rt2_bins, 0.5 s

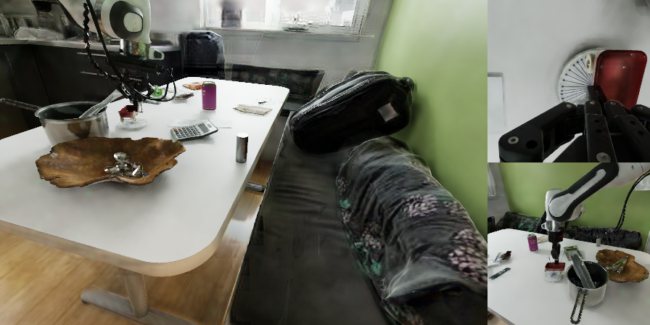R 673 311 70, -11 10 -99, -71 69 15, 3. Camera 260 -494 331, 70 53 -49, 63 -78 6

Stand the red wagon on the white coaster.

0 127 127 119 129 127 128 255
